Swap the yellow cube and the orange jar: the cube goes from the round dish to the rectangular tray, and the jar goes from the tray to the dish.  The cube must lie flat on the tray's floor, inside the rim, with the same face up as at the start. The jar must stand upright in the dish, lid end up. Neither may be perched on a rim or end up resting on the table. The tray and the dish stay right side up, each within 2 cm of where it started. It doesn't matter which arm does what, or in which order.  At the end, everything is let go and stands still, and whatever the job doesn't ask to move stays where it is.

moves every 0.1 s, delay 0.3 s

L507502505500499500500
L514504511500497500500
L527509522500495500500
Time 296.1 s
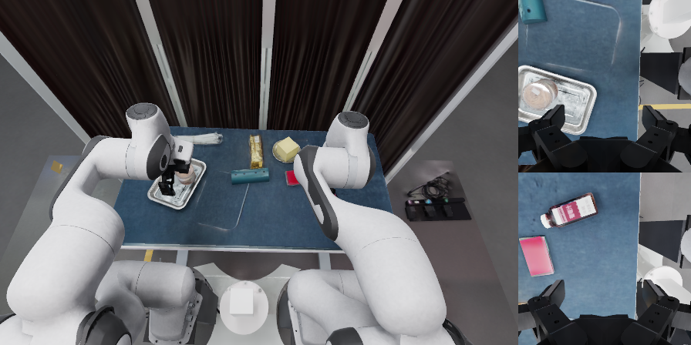C560 R559704352499600497495497400085e556617236 L438704357499600496493496400085e431617242

L534512528500494500500
L542514534500493500500
L546514536500492500500
L548514538500491500500
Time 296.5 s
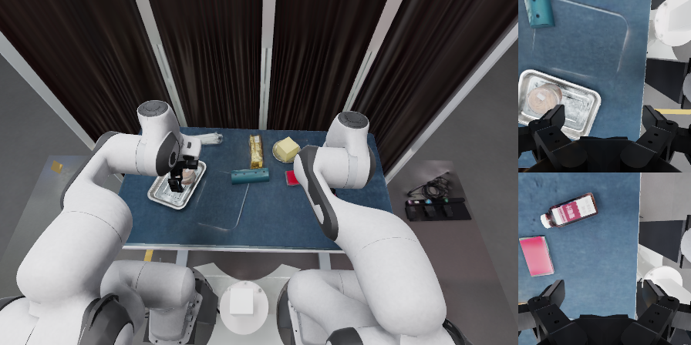C560 R559704352499600497495497400085e556617236 L445706363499600497499497400085e432614249

L548515538500491500500
L547515537501492500500
L546515537501492500500
L546515537500491500500
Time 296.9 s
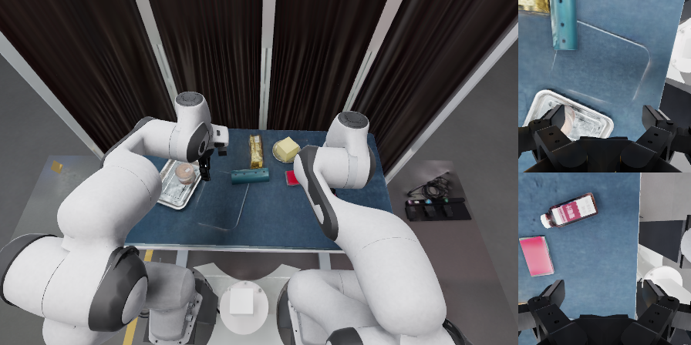C560 R559704352499600497495497400085e556617236 L464712377499600497511497401085e436610269

L546514539500491500500
L546514539500492501500
L546514537500492501500
L546515537500492501500
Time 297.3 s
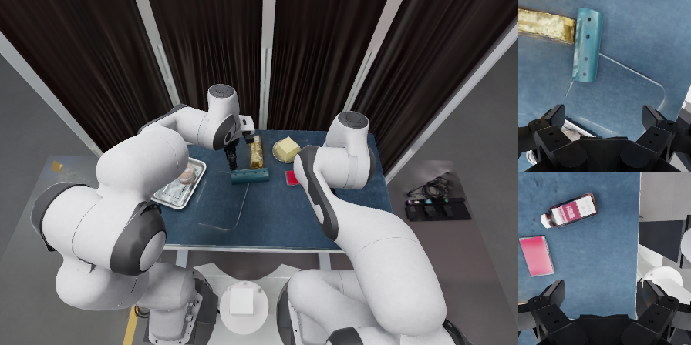C560 R559704352499600497495497400085e556617236 L484719391500600498523498403085e440611290

L546515538500491501500
L547515538500491501500
L547514538500492500500
L546514538501492500500
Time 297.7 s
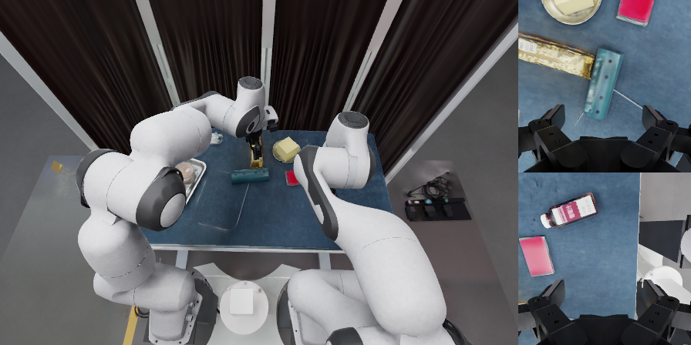C560 R559704352499600497495497400085e556617236 L504725406500600498535498406085e446619311

L545514539500492501500
L545518537500492501500
L544520537500492501500
L534526530500492501500
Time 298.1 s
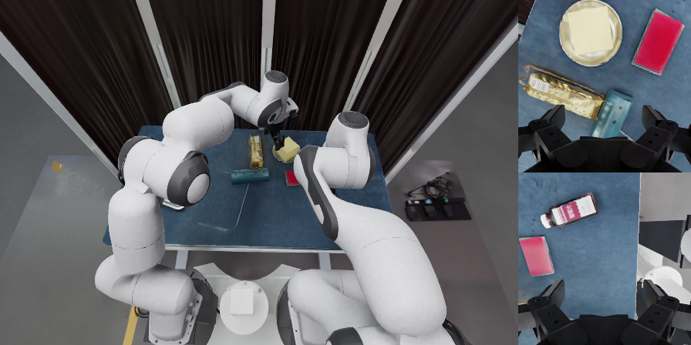C560 R559704352499600497495497400085e556617236 L523731420501600499546499411085e456633328

L525528523500492501500
L513524512500494501500
L504518506501496500500
L499507501
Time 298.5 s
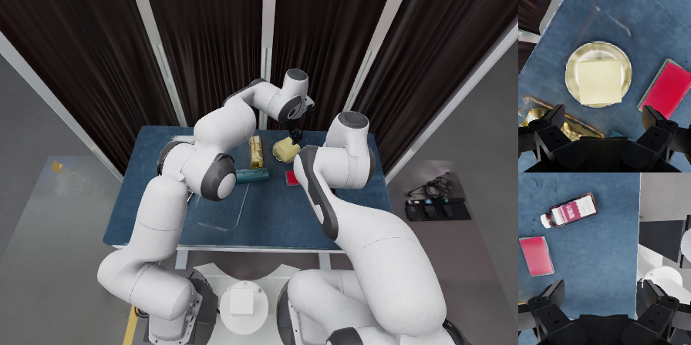C560 R559704352499600497495497400085e556617236 L540741433500600499557499418085e467652339

hold
hold
hold
hold
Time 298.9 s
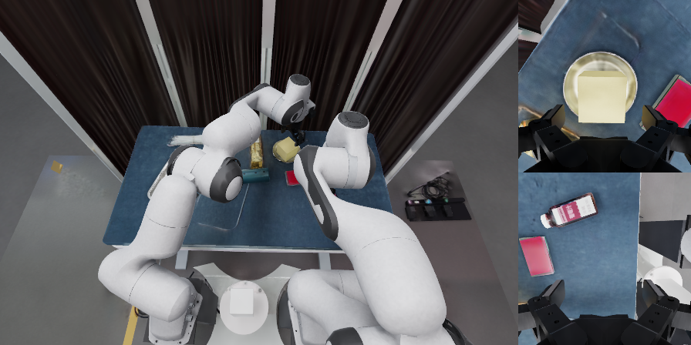C560 R559704352499600497495497400085e556617236 L542747435500600500561500420085e471659342

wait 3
L498506499
L495512498500501500500
L495520499
L497524500
L500523501
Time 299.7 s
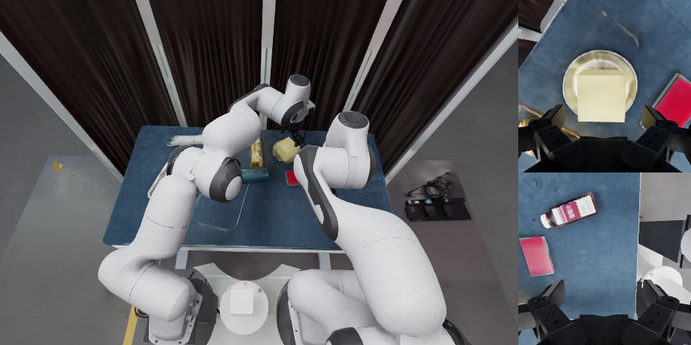C560 R559704352499600497495497400085e556617236 L542749435500600500561500420085e470659342

L501522501
L501520502
L500519502
L501517502
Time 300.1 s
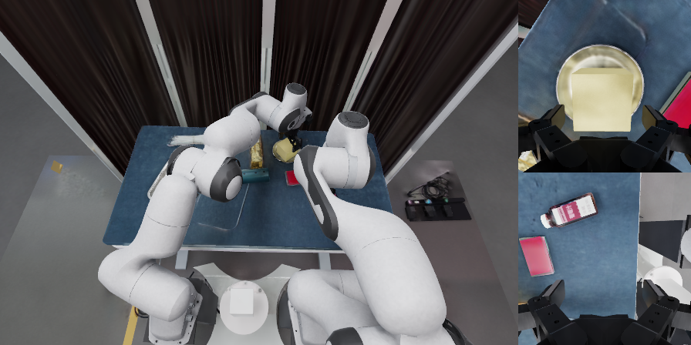C560 R559704352499600497495497400085e556617236 L540758434500600500560499420085e470661343

L501514502
L501508502
L501506501
L501503502500500500460
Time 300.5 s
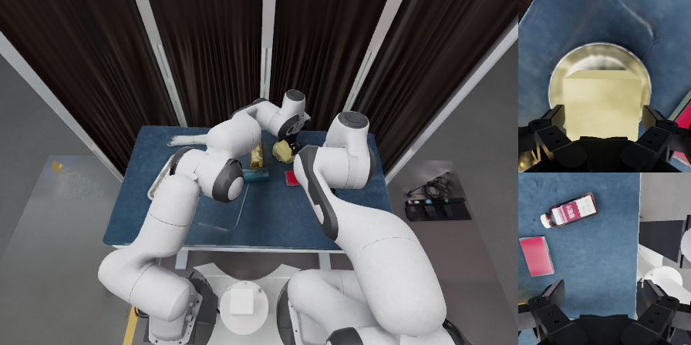C560 R559704352499600497495497400085e556617236 L540765434500600500560499420085e471664344

L501502502500500500460
L500501501500500500460
L500501500500500501460
L500501500500500501462
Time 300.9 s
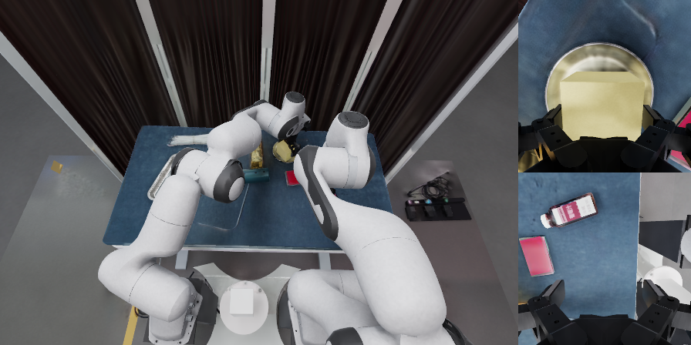C560 R559704352499600497495497400085e556617236 L540767434500600500560499420076e471666344

L500501500500500500468
L500501501500500500468
L500501501500500500468
hold
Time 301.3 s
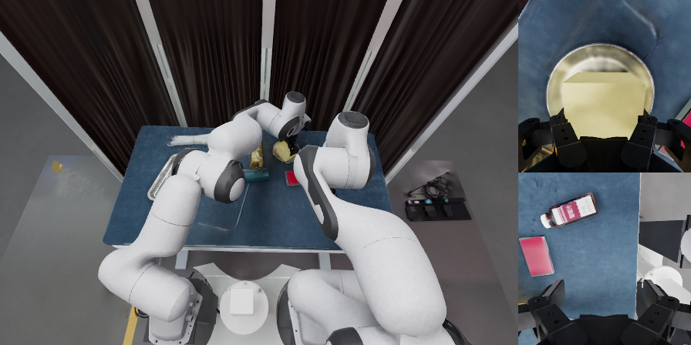C560 R559704352499600497495497400085e556617236 L540767434500600500560500420057e472666344

hold
hold
hold
L500490500
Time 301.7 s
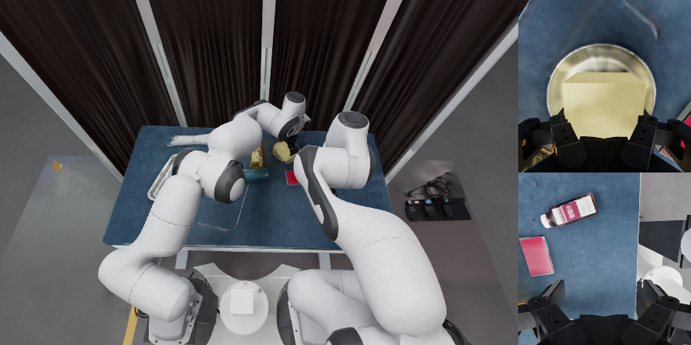C560 R559704352499600497495497400085e556617236 L540767435500600500560500420057e472666344

L500480500
L498463499
L497455497
L484457492499499499490
L473463488499497499490
L453480480500495499490
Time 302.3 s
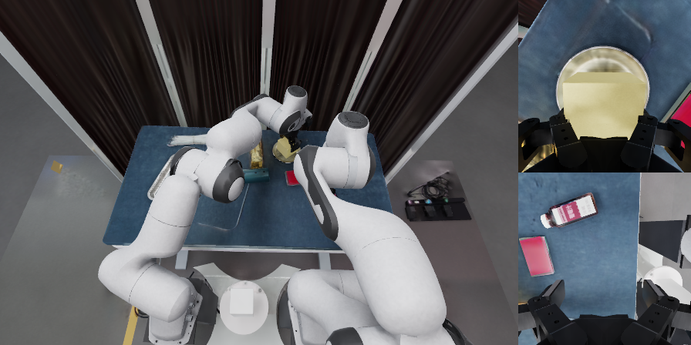C560 R559704352499600497495497400085e556617236 L540758435499600500560501420057e470661343

L445491476501493500490
L440501471500493500490
L440500473500493499490
L442498475501493499490
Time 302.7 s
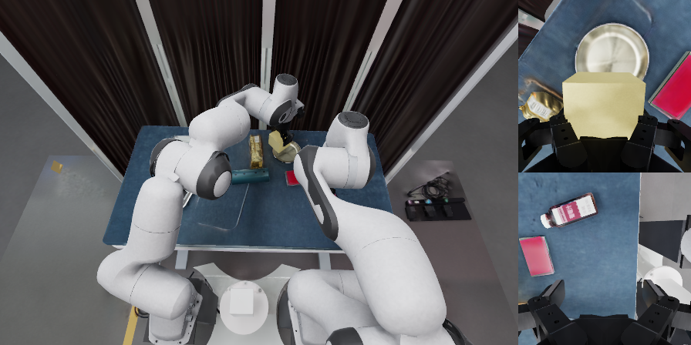C560 R559704352499600497495497400085e556617236 L527745430499600499564500423057e462645337

L441499474501493499490
L442500473501494499490
L441500474500494499490
L440499474501493500490
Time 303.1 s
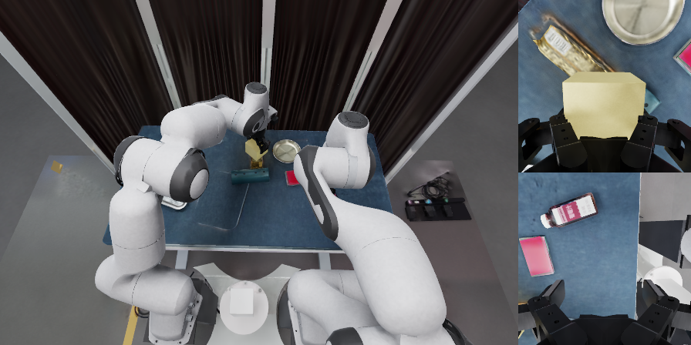C560 R559704352499600497495497400085e556617236 L502745420499600499572500431057e451629327

L442499474501493500490
L443499474501493499490
L441500474500493499490
L440499476500493499490
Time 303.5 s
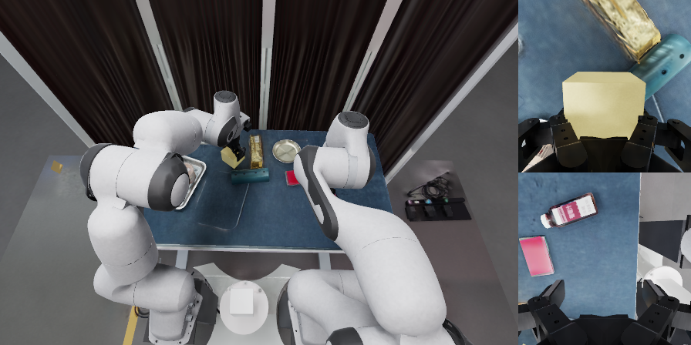C560 R559704352499600497495497400085e556617236 L477745411499600499579500438057e443620316

L443499475501494500490
L444499475501494500490
L442500474501493500490
L440500475501493499490
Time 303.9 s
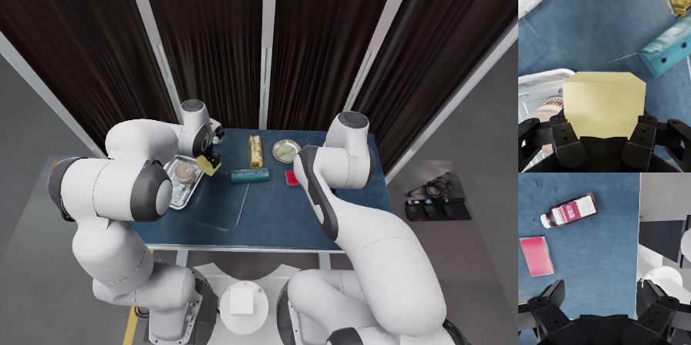C560 R559704352499600497495497400085e556617236 L452745401500600499585500447057e437615306

L441499475501493499490
L449499477500494500490
L456499480500495500490
L470500487501497500490
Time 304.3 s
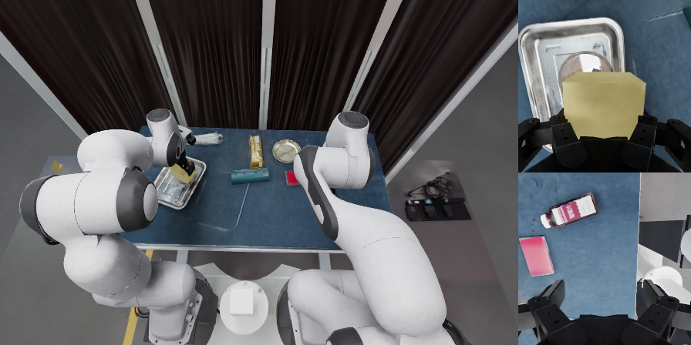C560 R559704352499600497495497400085e556617236 L427745392500600499590500456057e432612298

L479500490501498500490
L493499495
L499499498
hold
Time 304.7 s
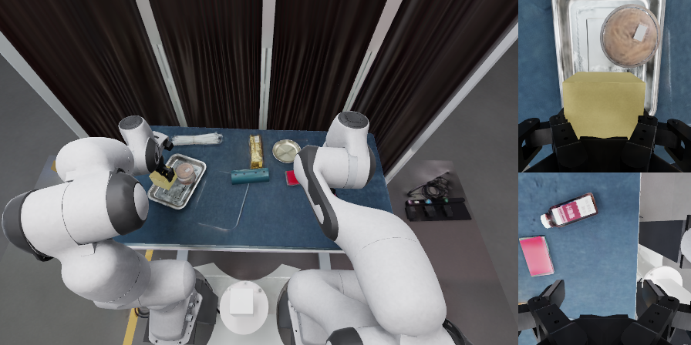C560 R559704352499600497495497400085e556617236 L410745385500600499592500461057e429611294

hold
hold
hold
hold
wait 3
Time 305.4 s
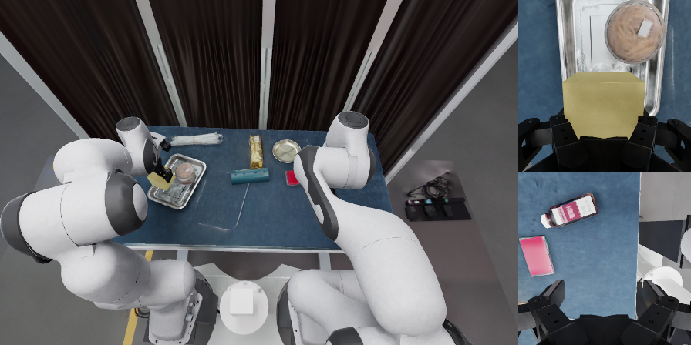C560 R559704352499600497495497400085e556617236 L409745384500600500592500462057e429611294

hold
L502509497
L505518495500499500490
L505530496
L503535501
L501532503
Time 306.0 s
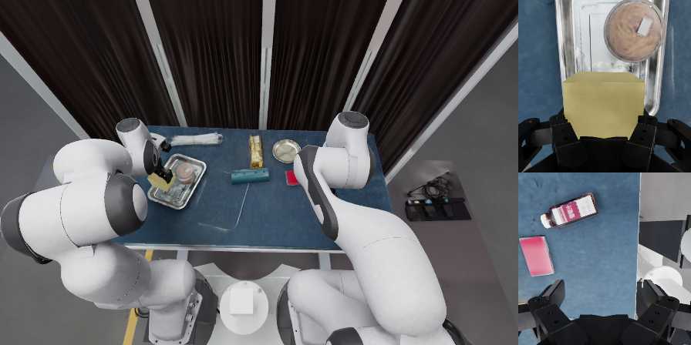C560 R559704352499600497495497400085e556617236 L409747383500600500593500462057e428611295

L500526502
L501518502
L501515502
L501510502
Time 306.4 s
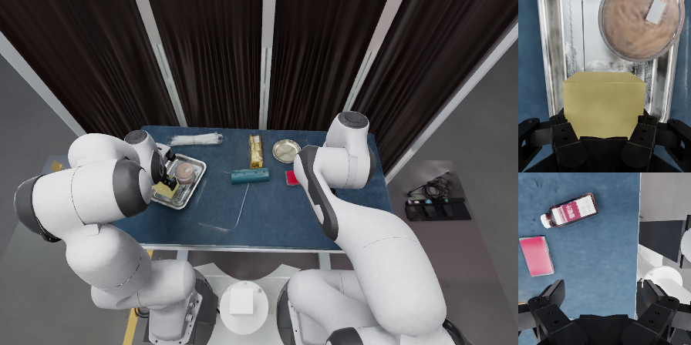C560 R559704352499600497495497400085e556617236 L410760382500600500593500463057e428614304

L501506502
L500503502500500500528
L500503501500500500528
L500502501500500500528
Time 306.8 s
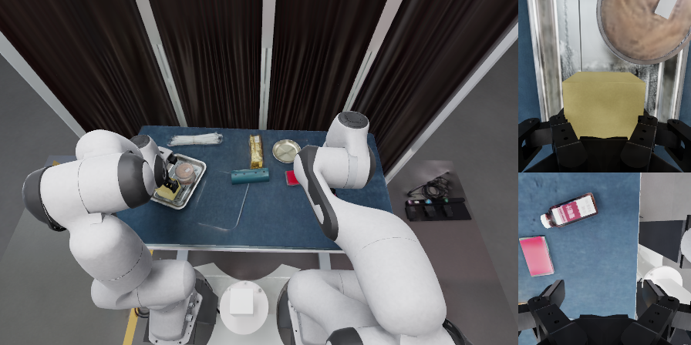C560 R559704352499600497495497400085e556617236 L410765383500600500593500463057e427616309

L501501501500500500520
L501501501500500499511
hold
hold
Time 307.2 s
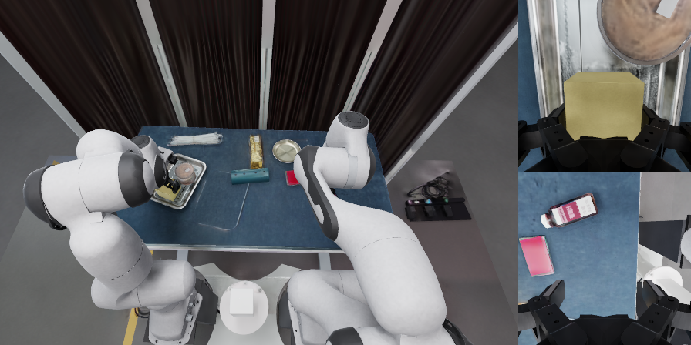C560 R559704352499600497495497400085e556617236 L410765383500600500593500463078e427616309

hold
hold
hold
hold
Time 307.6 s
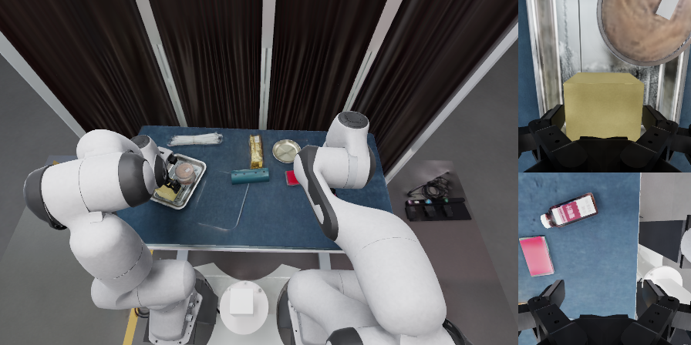C560 R559704352499600497495497400085e556617236 L410766383500600500593500463085e427616309

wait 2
L500492500
L500484500
L501471501
L501466500
L510470506
L518475512
L527488519
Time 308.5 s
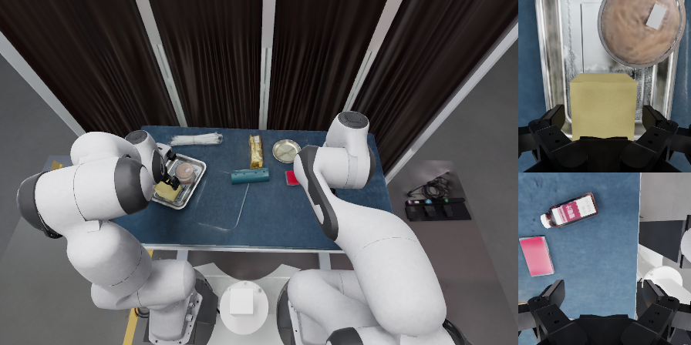C560 R559704352499600497495497400085e556617236 L411758384501600500593499463085e428614304

L528495521
L520501516
L513502511
L504500504
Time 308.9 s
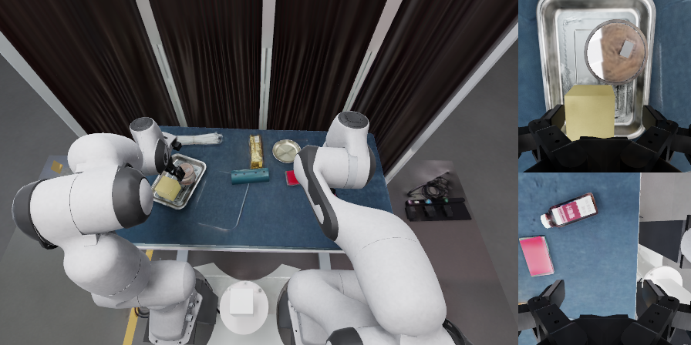C560 R559704352499600497495497400085e556617236 L419749389501600500593499462085e430613299

hold
hold
hold
hold
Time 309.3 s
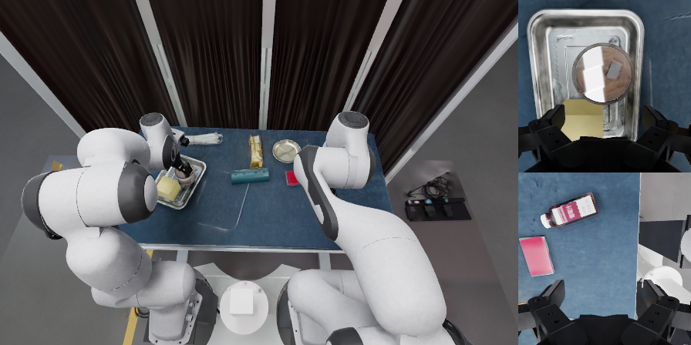C560 R559704352499600497495497400085e556617236 L424750393501600500593499463085e431614303

L500507501
L501514502
L501523505
L501525506
L502521508
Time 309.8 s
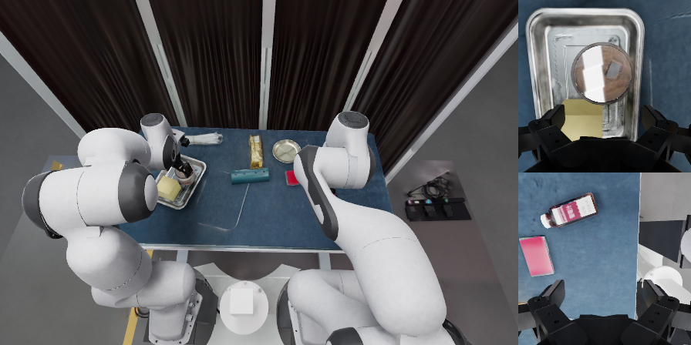C560 R559704352499600497495497400085e556617236 L424751393501600500593499463085e431614304

L504516509
L505511512
L505510513
L504508513
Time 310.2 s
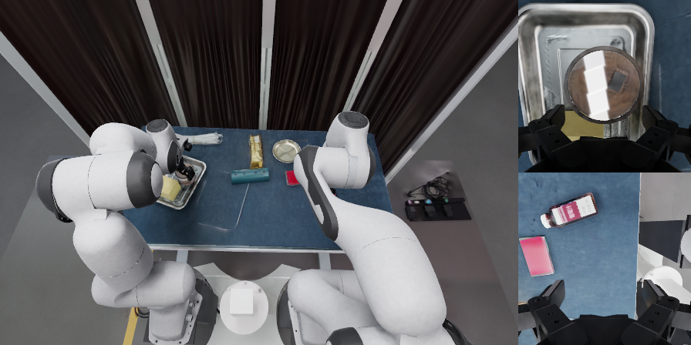C560 R559704352499600497495497400085e556617236 L425761395500600499593500463085e431618312

L504507511
L503505506
L501504502
L500502500500500500460
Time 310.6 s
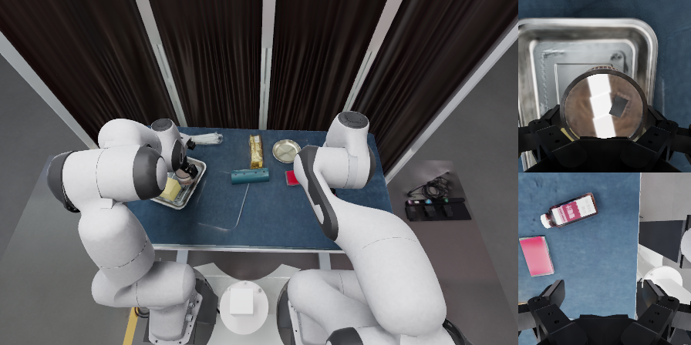C560 R559704352499600497495497400085e556617236 L426765400500600500593500463085e431620318

L500501500500500500460
L500501500500500500460
L500500501501500500461
L500499501501500500461
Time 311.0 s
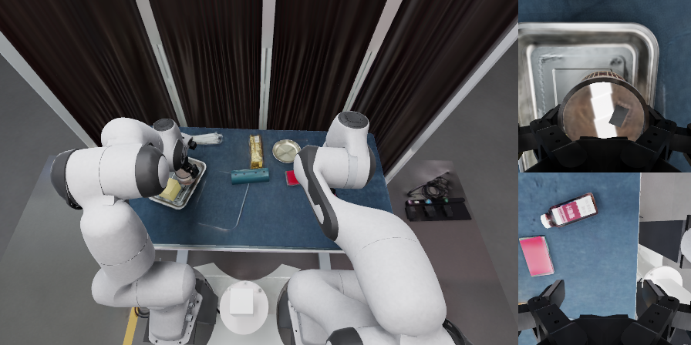C560 R559704352499600497495497400085e556617236 L427766401500600499593499463081e432622320

L500499500500500500461
hold
hold
hold
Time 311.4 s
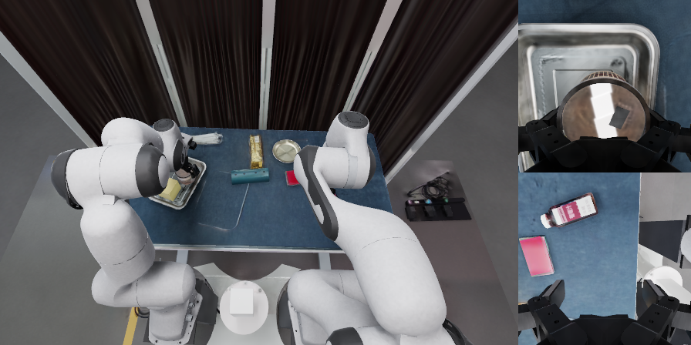C560 R559704352499600497495497400085e556617236 L427766401500600500593500463079e432622320

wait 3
L500490500
L500480500
L502464501
L504458500
L519461505
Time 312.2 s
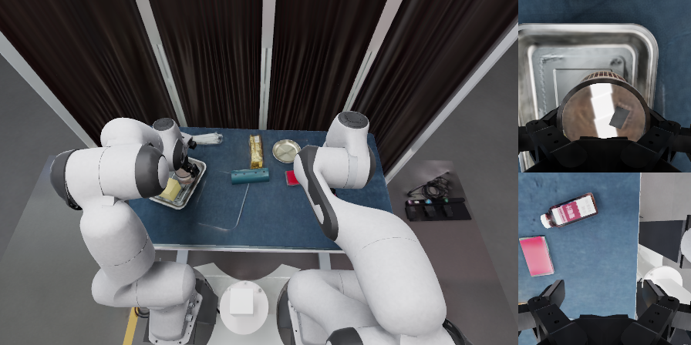C560 R559704352499600497495497400085e556617236 L427764401500600500593500463079e432621318

L532468510
L551485517
L557496520
L560503522
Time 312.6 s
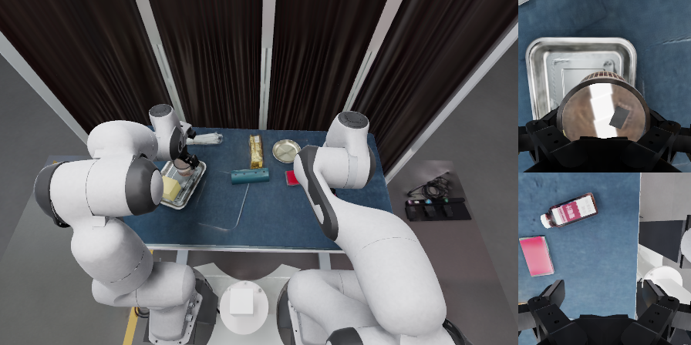C560 R559704352499600497495497400085e556617236 L432748402501600500593499463079e433616308

L559503523
L558500522
L557500521
L558502522
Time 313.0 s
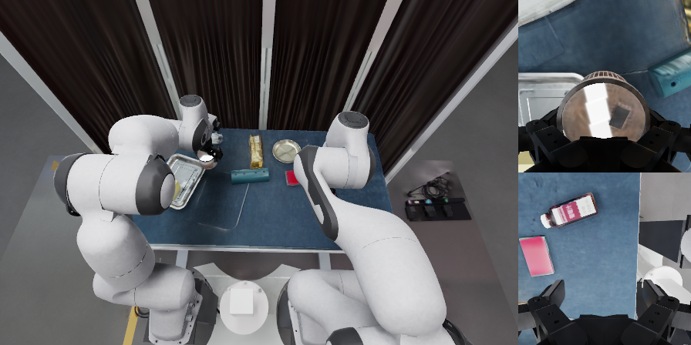C560 R559704352499600497495497400085e556617236 L457745409501600500593499462079e439618312

L558502522
L559501523
L559501523
L559501523
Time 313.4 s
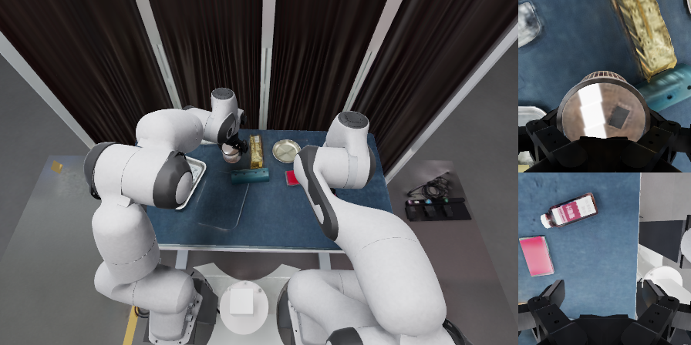C560 R559704352499600497495497400085e556617236 L482745417501600500593499462079e446623320

L559502522
L559501523
L559501523
L557508523
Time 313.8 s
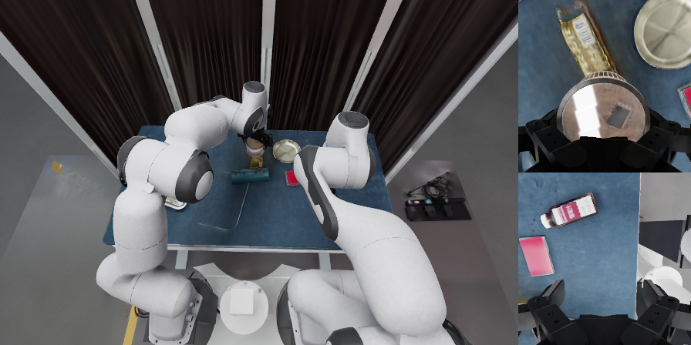C560 R559704352499600497495497400085e556617236 L507745425501600500593499462079e456633329

L554515522
L538528517
L523536512
L507531507
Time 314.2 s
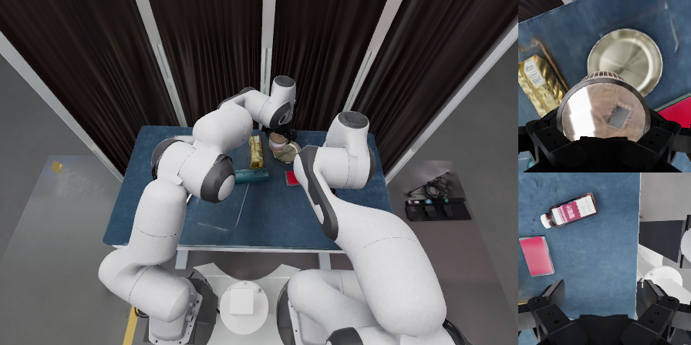C560 R559704352499600497495497400085e556617236 L532747432501600500593499462079e467648337

L502522505
L499508503
L499503502
L499501502
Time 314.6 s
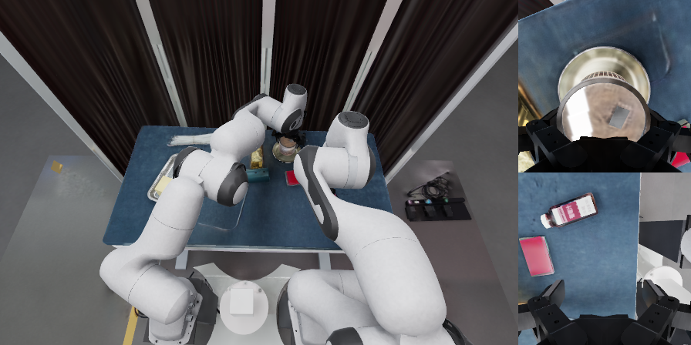C560 R559704352499600497495497400085e556617236 L541760435500600499593500462079e474663342

hold
hold
hold
hold
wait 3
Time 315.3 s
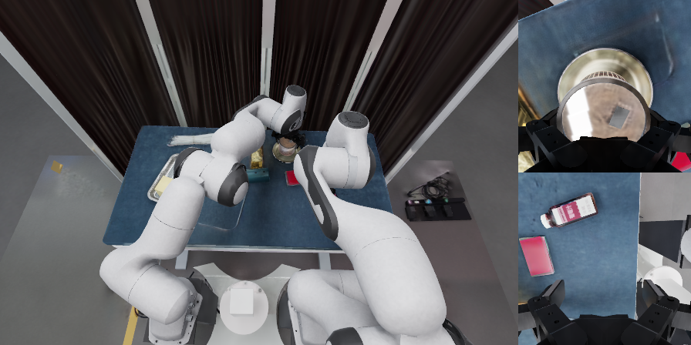C560 R559704352499600497495497400085e556617236 L541761436500600499593500463079e474664342

L501506500
L502512499
L502515499
L502513499
L501507500
L501504501
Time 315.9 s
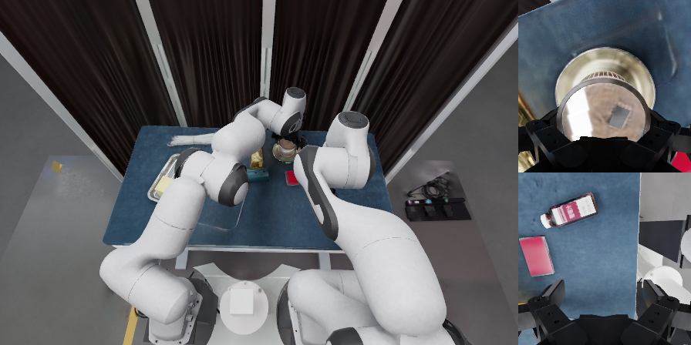C560 R559704352499600497495497400085e556617236 L541764435500600499593500463079e474666342

L501502501500500500514
L501502500500500500506
L500502499500500500506
hold
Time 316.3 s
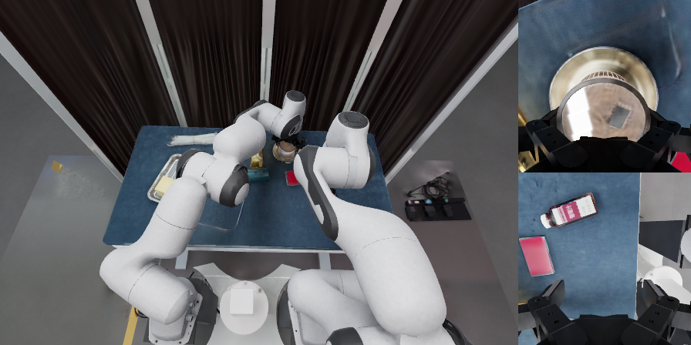C560 R559704352499600497495497400085e556617236 L541767435500600499593500463079e475667343

hold
hold
hold
L498494496
